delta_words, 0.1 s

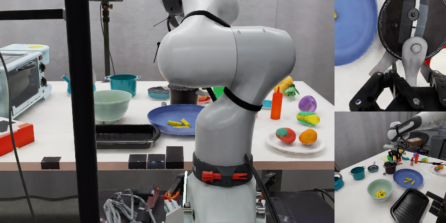R 134 390 1515, -5 100 -2, -13 1 99, 52. Camera 480, 0 31 95, 100 0 0

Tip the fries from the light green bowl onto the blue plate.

R right 3 up 5 away 3 tipaway 0 open 1
